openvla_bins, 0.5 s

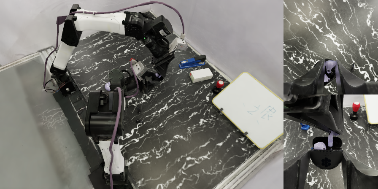R 58 -75 838, 90 -39 21, 44 76 -48, 50. L 102 -96 821, 61 64 47, -5 62 -78, 16. Camera 831, 0 -54 -84

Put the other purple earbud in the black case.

128 128 128 128 128 128 19 128 128 128 128 128 128 0
